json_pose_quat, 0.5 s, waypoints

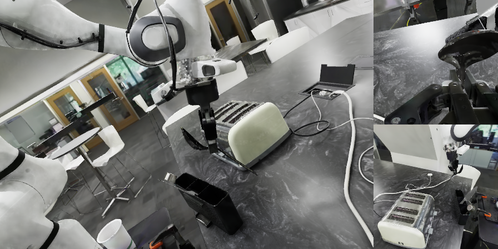R 426 -24 257, -32 -1 -95, 25 96 -10, 14. Camera 333 -548 505, 12 95 -30, 83 -26 -49
{"arm": {"position": [0.426, -0.024, 0.257], "rotation": [0.159, -0.134, -0.978, 0.028], "gripper": 0.014}}

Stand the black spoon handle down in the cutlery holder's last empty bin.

{"arm": {"position": [0.376, 0.006, 0.277], "rotation": [0.258, -0.032, -0.965, -0.013], "gripper": 0.000}}
